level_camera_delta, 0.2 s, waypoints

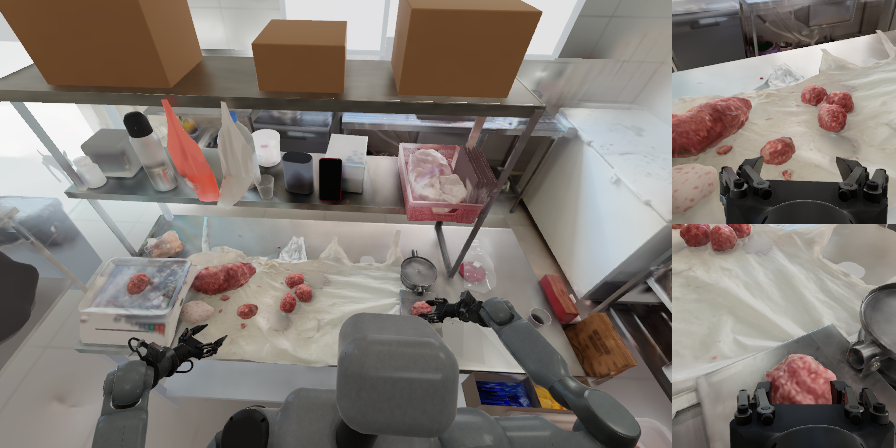R 348 1097 594, -61 69 39, 54 1 84, 59. L -385 953 436, 36 56 74, 90 1 -44, 83. Camera 1145, 1 72 70, 100 -1 0

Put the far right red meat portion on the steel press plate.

R500500500500500500494 L500500500500500500501
